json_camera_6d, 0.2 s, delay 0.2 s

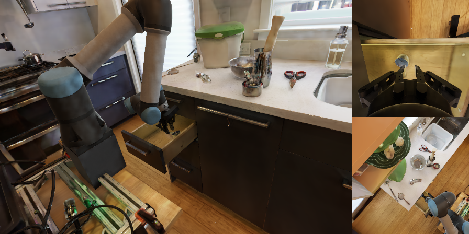R -36 70 1053, 25 76 60, -62 60 -50, 28. Camera 369, -13 -85 -51
{"arm": {"position": [-0.036, 0.070, 1.053], "rotation": [0.742, 0.250, -0.622, -0.623, 0.601, -0.501], "gripper": 0.028}}

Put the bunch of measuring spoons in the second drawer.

{"arm": {"position": [-0.039, 0.068, 1.049], "rotation": [0.743, 0.257, -0.618, -0.625, 0.596, -0.504], "gripper": 0.028}}
